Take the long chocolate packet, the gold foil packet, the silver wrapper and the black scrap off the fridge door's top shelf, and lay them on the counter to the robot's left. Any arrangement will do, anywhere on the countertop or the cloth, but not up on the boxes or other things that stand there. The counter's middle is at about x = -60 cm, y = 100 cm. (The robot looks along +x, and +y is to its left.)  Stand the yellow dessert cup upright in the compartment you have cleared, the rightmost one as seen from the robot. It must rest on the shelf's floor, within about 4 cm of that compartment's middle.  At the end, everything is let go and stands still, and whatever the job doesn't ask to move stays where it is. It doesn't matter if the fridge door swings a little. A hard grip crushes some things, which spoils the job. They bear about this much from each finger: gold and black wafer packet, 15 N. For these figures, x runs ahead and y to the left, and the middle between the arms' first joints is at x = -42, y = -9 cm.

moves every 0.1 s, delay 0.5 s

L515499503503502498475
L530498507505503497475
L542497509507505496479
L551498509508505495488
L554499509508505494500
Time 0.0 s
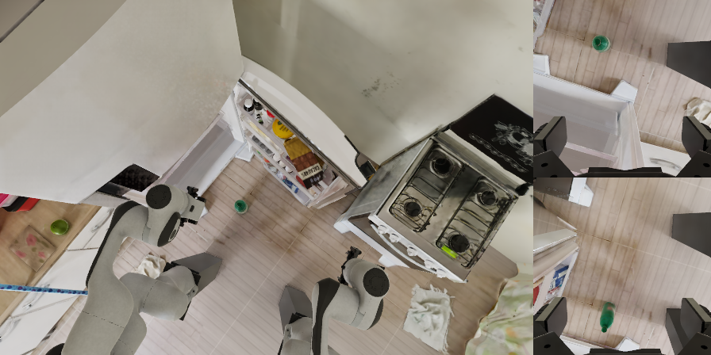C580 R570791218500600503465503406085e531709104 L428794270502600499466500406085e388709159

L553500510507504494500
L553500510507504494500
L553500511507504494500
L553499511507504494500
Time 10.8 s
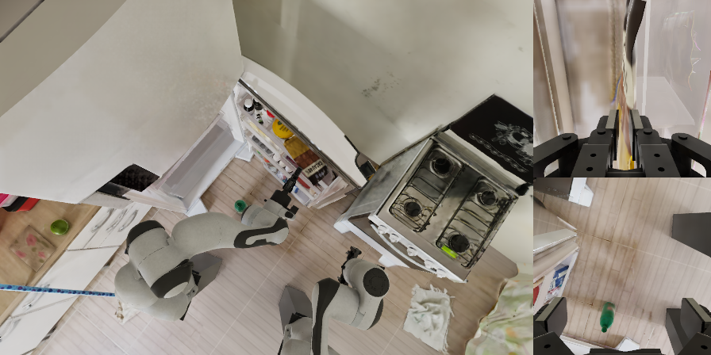C580 R570791218500600503465503406085e531709104 L532806311553504585497600497010e427715230

hold
L498493499
L498486498
L492473491496500503500
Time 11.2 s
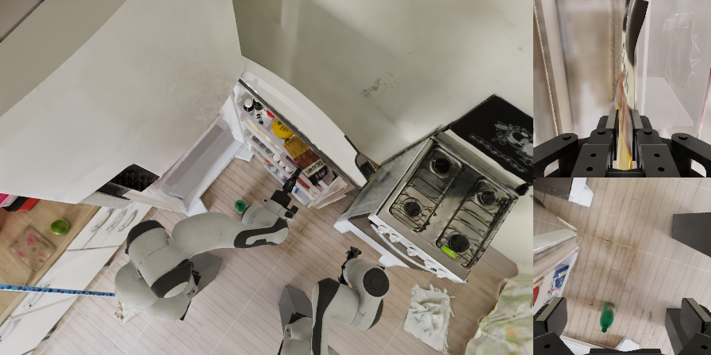C580 R570791218500600503465503406085e531709104 L532806311553504585498600497010e427715230

L485461484492500506500
L484464485493499505500
L486470487497498504500
L488483490499498503500
L489497491500498502500
L490503493500497502500
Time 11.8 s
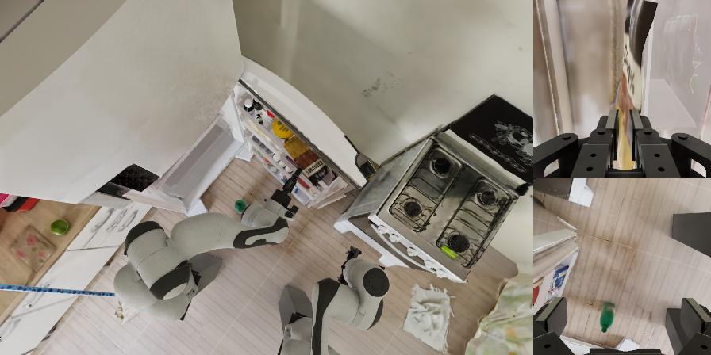C580 R570791218500600503465503406085e531709104 L532804310554508584496600493010e425713227

L490503494500497502500
L492500495501498502500
L495496497
L497494499
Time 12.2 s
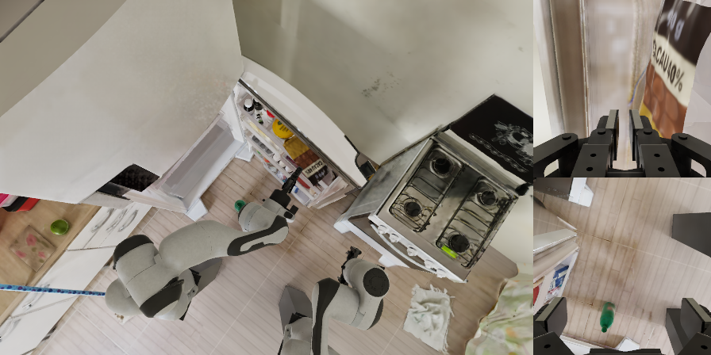C580 R570791218500600503465503406085e531709104 L531796308554511583495599490010e422709220

L499495500
L500497501
hold
hold
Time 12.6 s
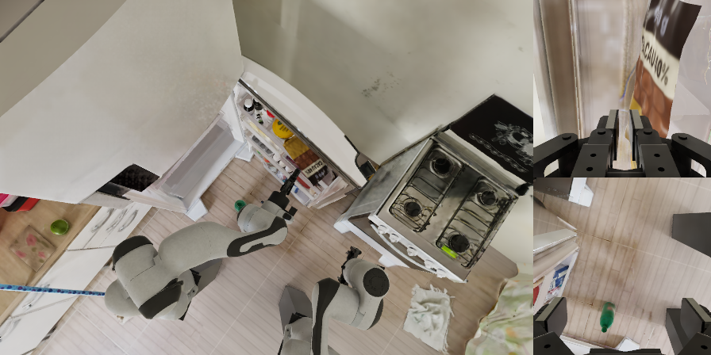C580 R570791218500600503465503406085e531709104 L529798307553513584493599488010e422708219

hold
L501502501
L501502500
L501502500
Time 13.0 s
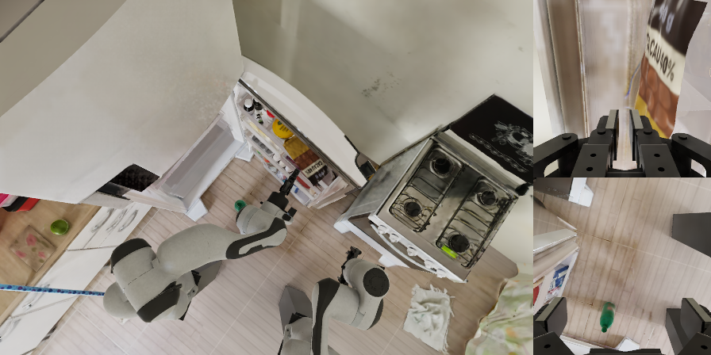C580 R570791218500600503465503406085e531709104 L528796307552512584493599490010e421708217

L502502500
L502501500
L502501500
L501508499500500499540
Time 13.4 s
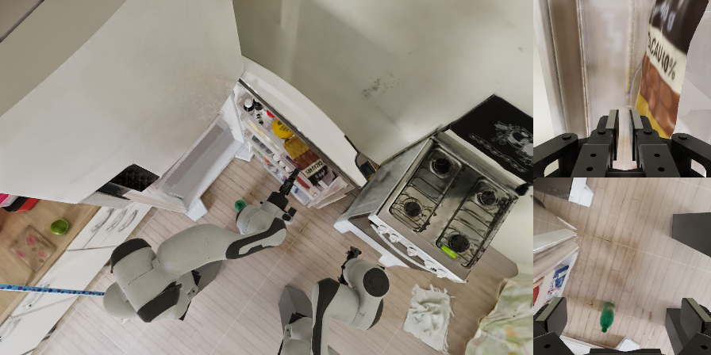C580 R570791218500600503465503406085e531709104 L528796307552512584493599490010e421708217

L500515499500500499540
L501520499501500498540
L502520500502500498538
L505518500503501497529
L506511499503502498521
L507509499503503498512
L508507499503503497500
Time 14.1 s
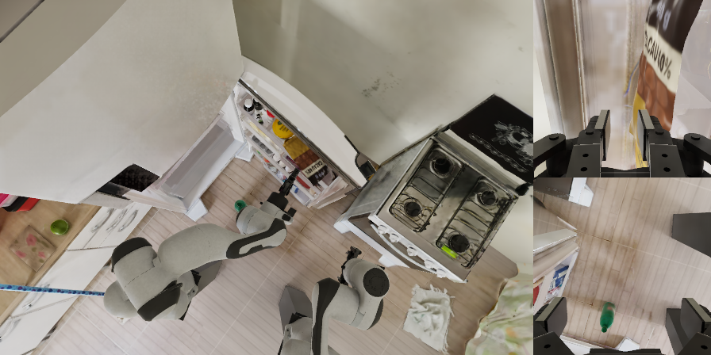C580 R570791218500600503465503406085e531709104 L528799307551511585493599491031e422708219

L508508499503503497500
L507509499503503497500
L507509499502503497500
L506507499502503497500
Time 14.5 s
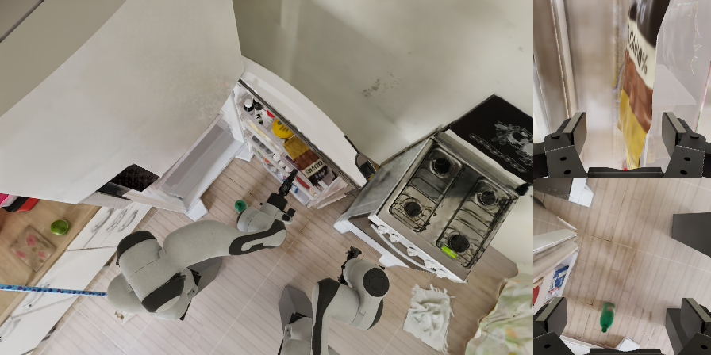C580 R570791218500600503465503406085e531709104 L527803307550509586495600493060e424710223

L505504499501503497500
L505502498500503498500
L505500498500503498500
L505499498500503498500
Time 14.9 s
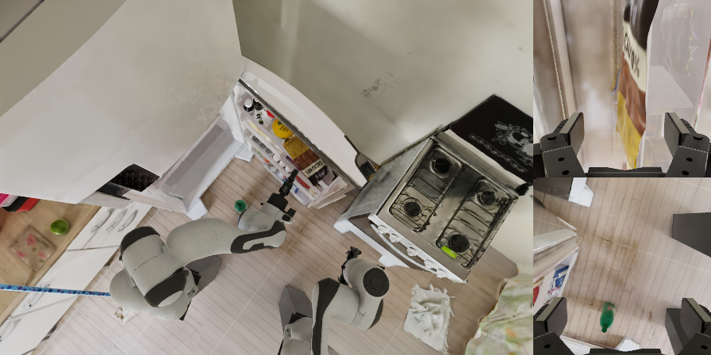C580 R570791218500600503465503406085e531709104 L528805308550506586496600496060e425712226

L505499498500503498500
L504499499
L502499500
hold
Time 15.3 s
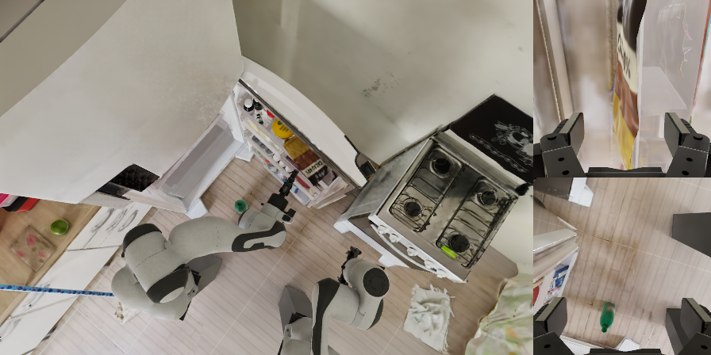C580 R570791218500600503465503406085e531709104 L528807308550505586496600497060e425713227

hold
hold
hold
hold
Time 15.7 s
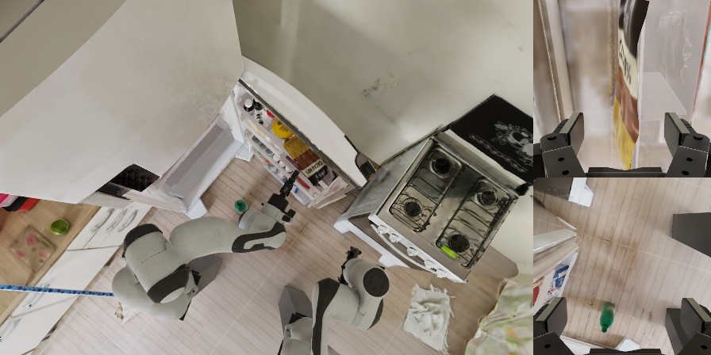C580 R570791218500600503465503406085e531709104 L529807307552504585497600497060e426713227

L502499507500502500500
L503499514500503500500
L502500513
L503503515499503501500
L504506514498503501500
L505507514497503501500
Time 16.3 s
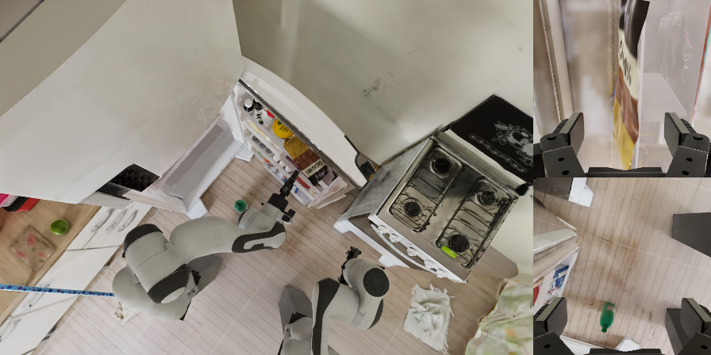C580 R570791218500600503465503406085e531709104 L529806308553503585498600497060e426713227

L505508514497502501500
L506508513497501501500
L506508513497500501500e506506508
L507509512497500501500e506506507
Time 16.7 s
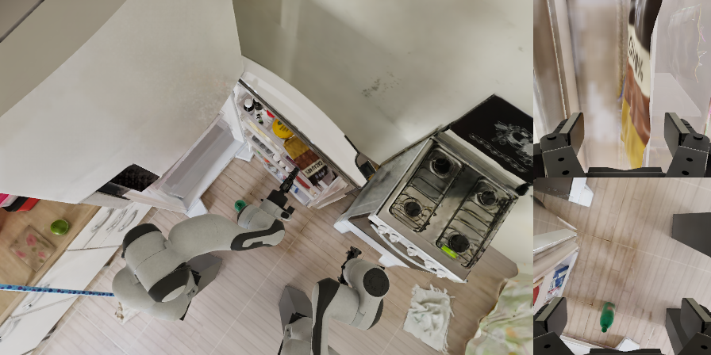C580 R570791218500600503465503406085e531709104 L530804311556501583499600500060e426713228

L508508511497500501500
L508508507
L506508505
L505508503498501501460
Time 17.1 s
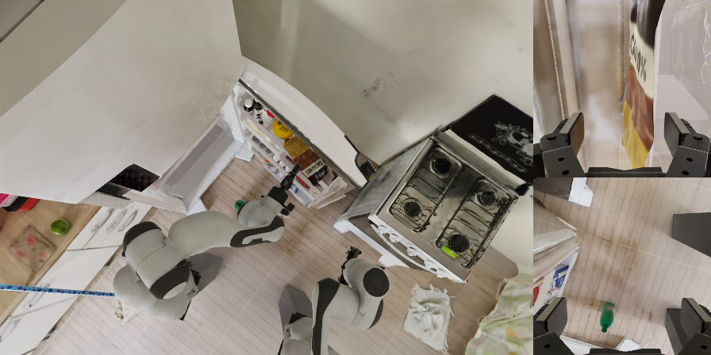C580 R570791218500600503465503406085e531709104 L531804314557501582499600500060e426714229

L504508503498501502460
L503508502498501501460
L503507502497501501463
L503506502498500501472
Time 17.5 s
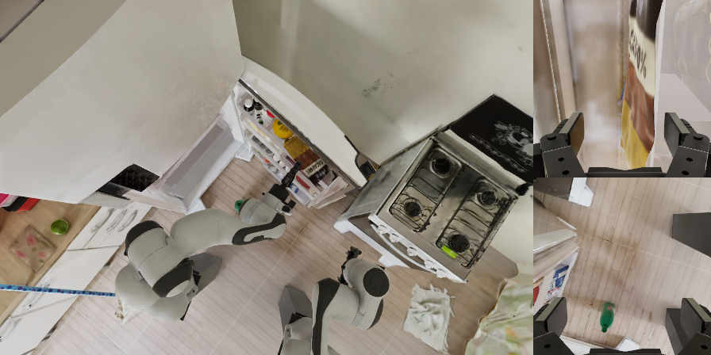C580 R570791218500600503465503406085e531709104 L532804316556501583499600499060e427715230

L502504502499500501481
L501502501499500501491
hold
hold
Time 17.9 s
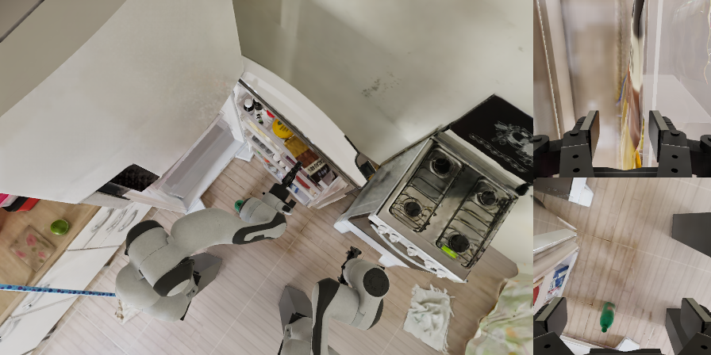C580 R570791218500600503465503406085e531709104 L532805316557502582498600498029e427715231

hold
hold
hold
hold
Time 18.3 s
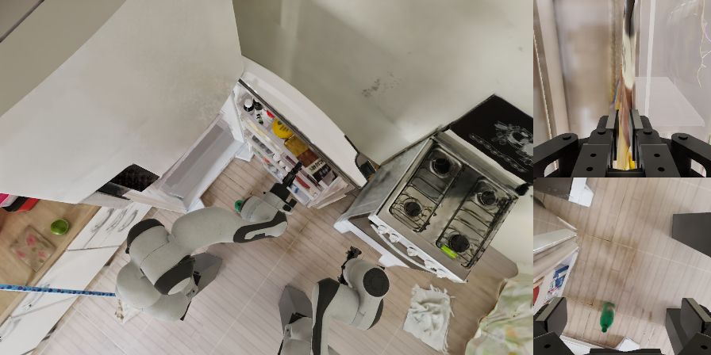C580 R570791218500600503465503406085e531709104 L533807317557504582498600497010e428716231

hold
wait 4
L497499498
L495499495
L493500492
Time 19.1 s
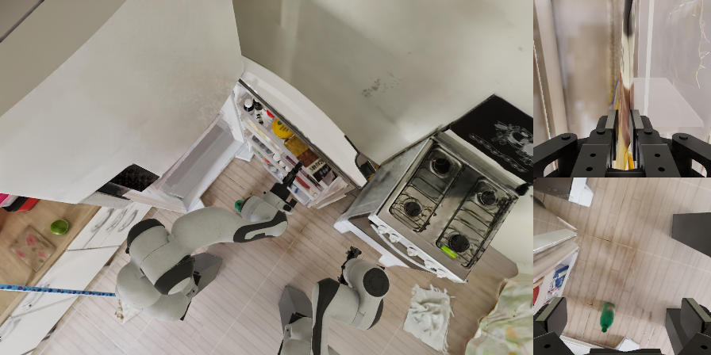C580 R570791218500600503465503406085e531709104 L533807317557504582497600497011e427716231

L491500490
L490500488
L489500487
L489499486
L488499486
L490497488
L491496491501499497500e501494488
L493495493501498497500e501495490
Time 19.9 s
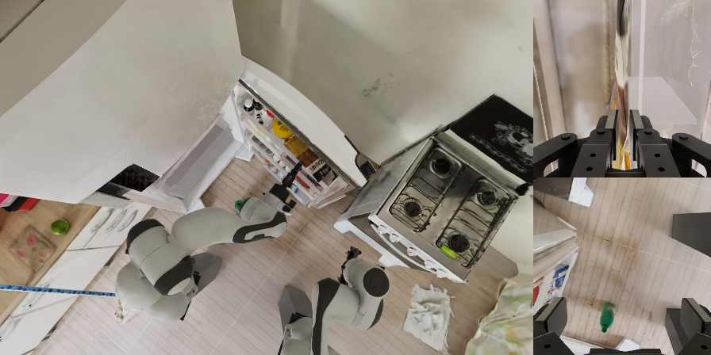C580 R570791218500600503465503406085e531709104 L532808315557505582496600496011e427715231

L494494494501498496500
L495494494501498496528
L494494495501498496528
L495495495501499497524
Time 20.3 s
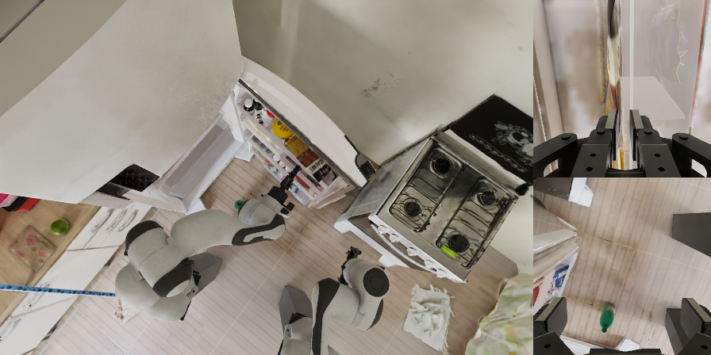C580 R570791218500600503465503406085e531709104 L531809313558506581494600496011e427715230

L496497496501499498516
L498498498500500499507
hold
hold
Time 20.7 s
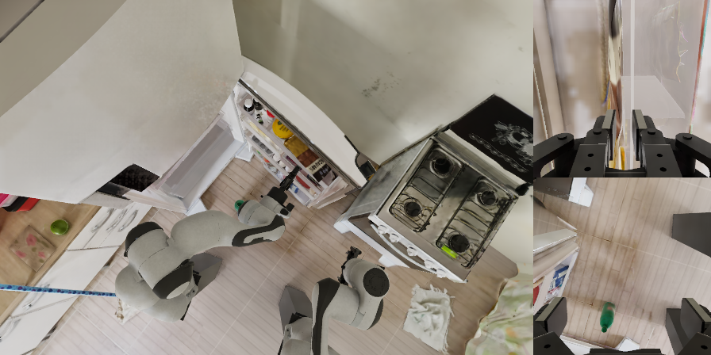C580 R570791218500600503465503406085e531709104 L530808312557505582496600497023e427714229

hold
L501501501
L501502501
L501502501
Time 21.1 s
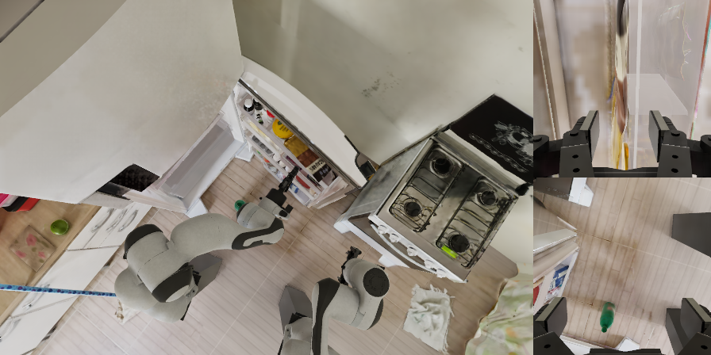C580 R570791218500600503465503406085e531709104 L529807311557504582498600497038e427713227

L501502501
L503502504
L505502506
L506502506
L508502508
L510502510
L511503512
L512505512
L511506510e509508508
L510507508e508507507
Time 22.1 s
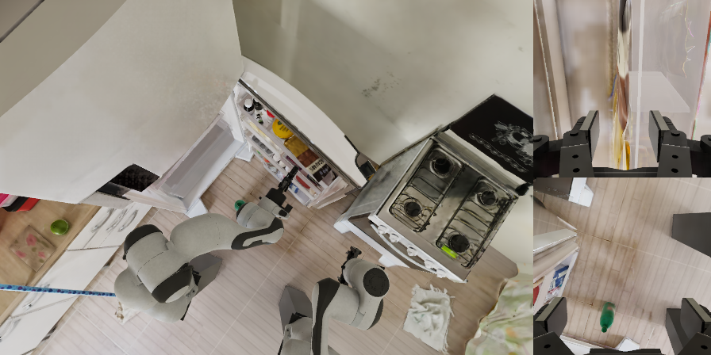C580 R570791218500600503465503406085e531709104 L529807312557503582498600497038e427713227

L510507506
L510506504
L509506504
L508506504
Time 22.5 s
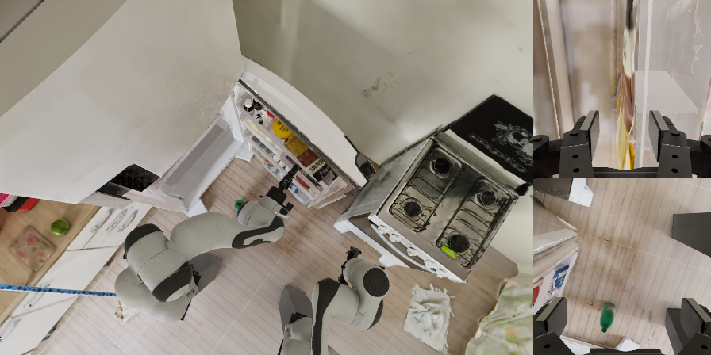C580 R570791218500600503465503406085e531709104 L529806314556503583499600498038e427714227

L507505504
L506504503
L504502502
L502501500
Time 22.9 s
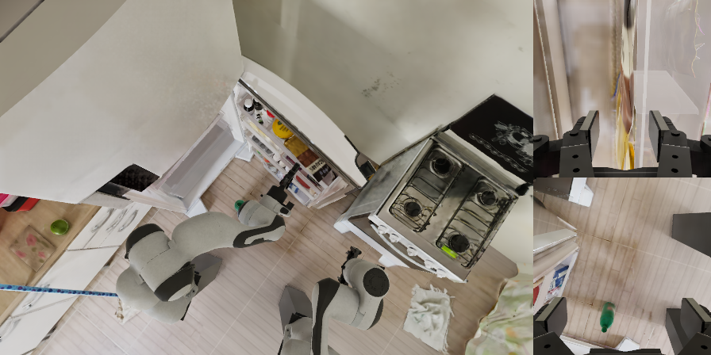C580 R570791218500600503465503406085e531709104 L530807314556503583498600498038e428714228

hold
hold
L499498499
L499498499
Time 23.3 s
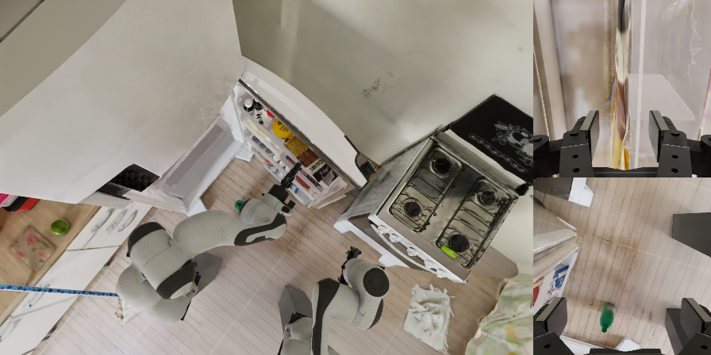C580 R570791218500600503465503406085e531709104 L532808316557504582498600496038e429715229

L499499499
L499499499
L499499499
L499499499
L499499499
L501497501501500500486
L504495502501500500486
L506494504501499500490
L508493505
L507494506
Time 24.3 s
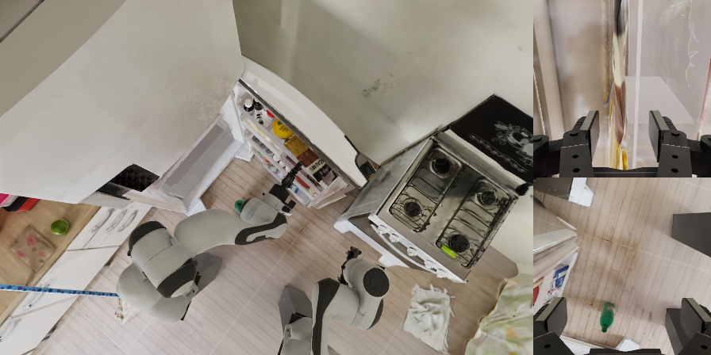C580 R570791218500600503465503406085e531709104 L532808316557504582498600496038e429716230

L506495506
L505496506
L504496506
L504496506498499501500
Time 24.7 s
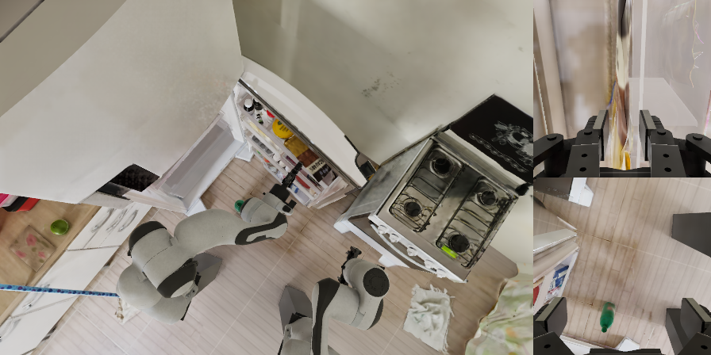C580 R570791218500600503465503406085e531709104 L533807316557503582498600498024e429716229

L504496507497499501500e504499496
L504496508495500503500e502498495
L505494508493500504500
L503494506494500503500
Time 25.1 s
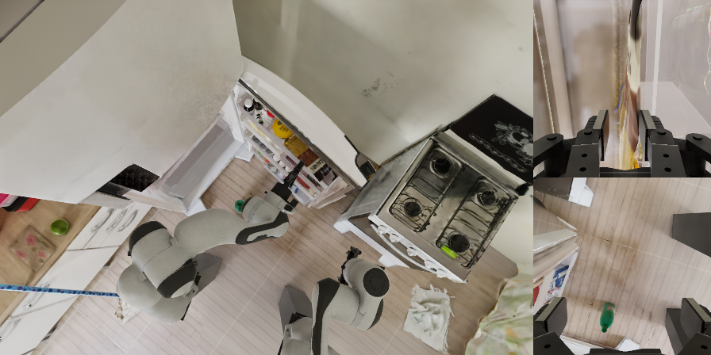C580 R570791218500600503465503406085e531709104 L535805317558503582498600498024e430716229

L501494504496499501500
L499497503
L498500501
L498501501
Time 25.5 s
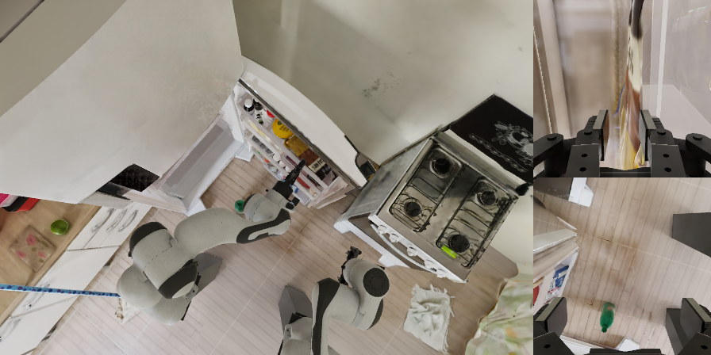C580 R570791218500600503465503406085e531709104 L536805318559508580494600495024e430715229

L498501501
L498500501
hold
hold
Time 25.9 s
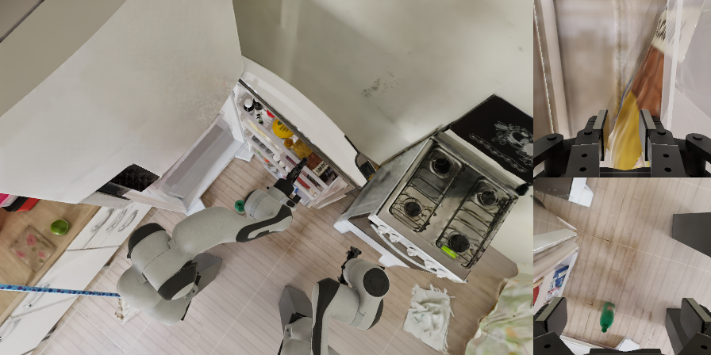C580 R570791218500600503465503406085e531709104 L537803319560510580493600493024e430715228

hold
hold
hold
hold
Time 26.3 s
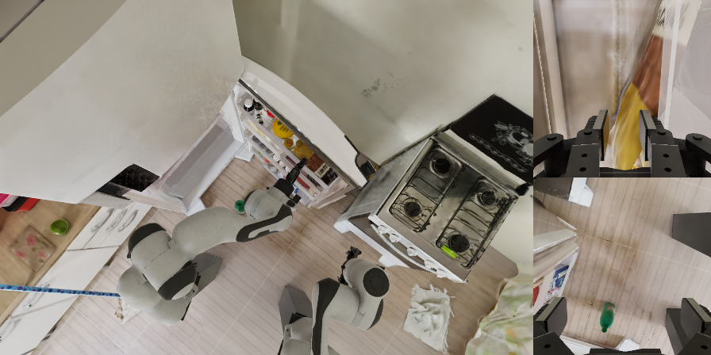C580 R570791218500600503465503406085e531709104 L537803319559511580494599491024e430715228

hold
hold
L495498495
L490496489
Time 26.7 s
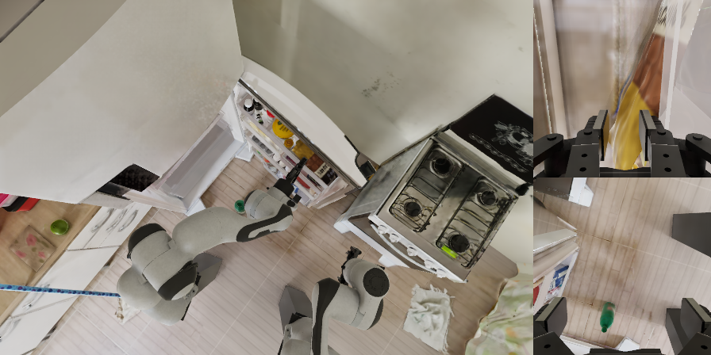C580 R570791218500600503465503406085e531709104 L537803319558511581494599491024e429715228

L484496490503499503510
L479497492506499506510
L476500499510499510506
L477501505512498511500
L480501508513498510500
L486501505510499507500
L489501503509500505500
L491500501509500505500
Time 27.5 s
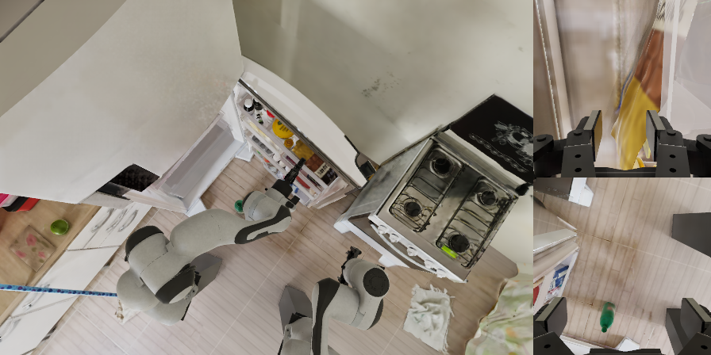C580 R570791218500600503465503406085e531709104 L533802318557511581488599494034e428713226

L492500502509500505500
L492501502509501505500
L492501503509501505500
L492501502509501505500
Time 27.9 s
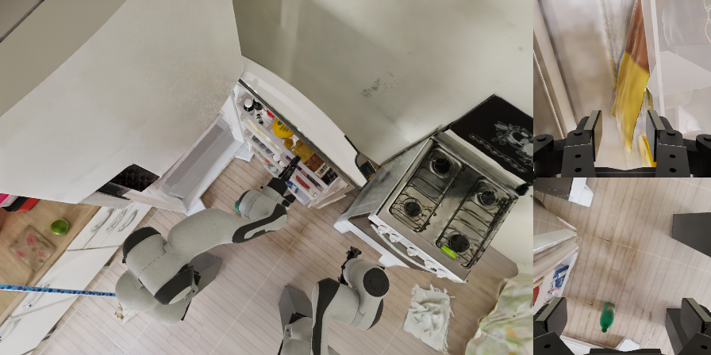C580 R570791218500600503465503406085e531709104 L529803322555511583478598502034e428713226

L495501500507501503500
L498501498506502501500
L499501496505502500500
L500501496504502499500
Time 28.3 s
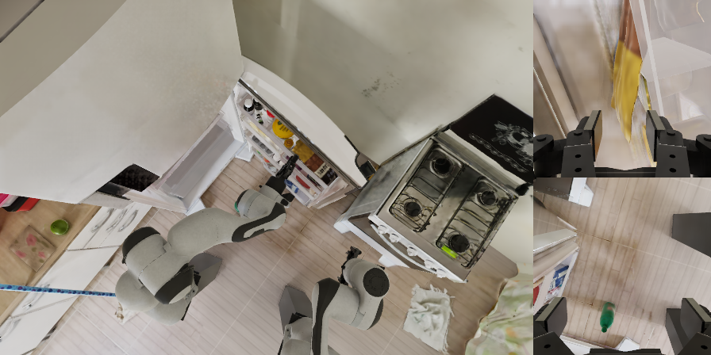C580 R570791218500600503465503406085e531709104 L526803323553509584472596507034e427713226

L500501496504502499500
L500501496504502499500
L500502497503501499500
L500502498
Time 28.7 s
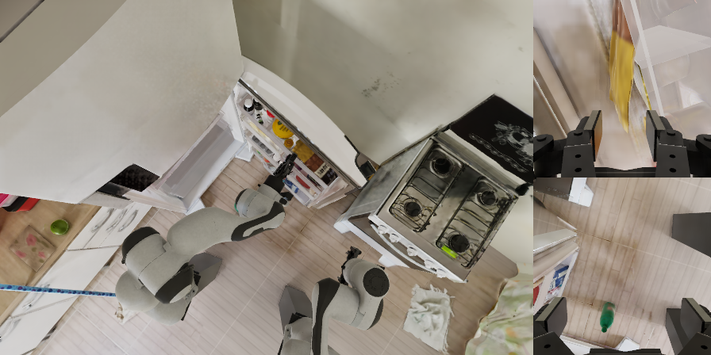C580 R570791218500600503465503406085e531709104 L525803324553509585469594510034e427713226

hold
hold
hold
hold
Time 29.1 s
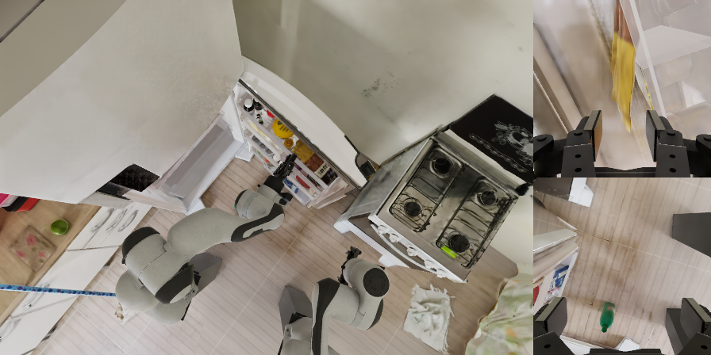C580 R570791218500600503465503406085e531709104 L525803324553506584468594513034e427713226

hold
L504501504499500499488
L507502508499500499488
L509502511500500500492
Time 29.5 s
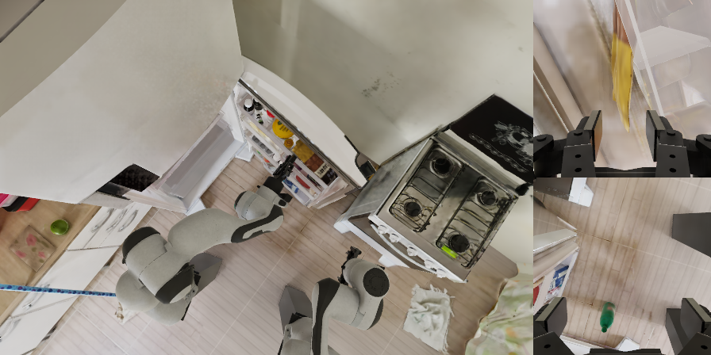C580 R570791218500600503465503406085e531709104 L525803323554505584469594514034e428713226

L512502514
L513501515
L514501516
L514501516
